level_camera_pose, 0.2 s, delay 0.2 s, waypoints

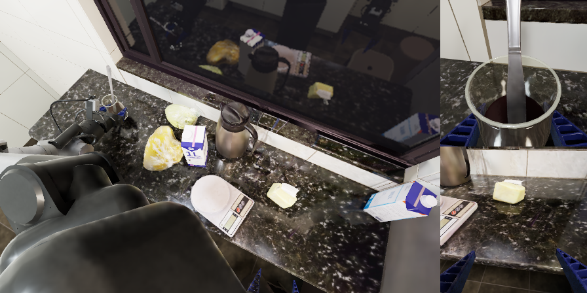R 173 749 -104, 28 34 90, 96 0 -29, 103. L -453 773 538, 24 33 92, 97 1 -25, 72. Camera 837, 0 91 41, 100 0 0
R543687224528534590596500471103 L387693384524533592597501475072

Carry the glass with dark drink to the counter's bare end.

R543687224527534590596500471103 L386695385523532592597501475031
